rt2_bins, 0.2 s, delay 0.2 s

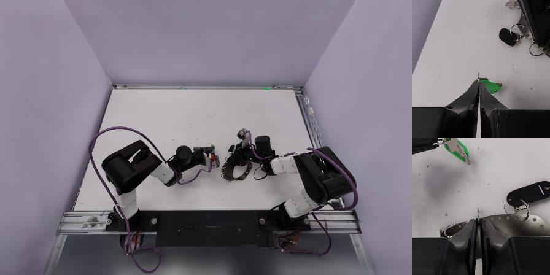R 275 -108 26, 43 75 -50, 64 -64 -42, 2. L 304 -20 71, 52 -83 -20, -71 -28 -65, 3. Camera -110 11 854, 52 -1 -86, -1 -100 0

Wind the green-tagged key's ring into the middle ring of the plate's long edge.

0 128 128 128 128 128 128 255 121 121 125 142 119 123 255
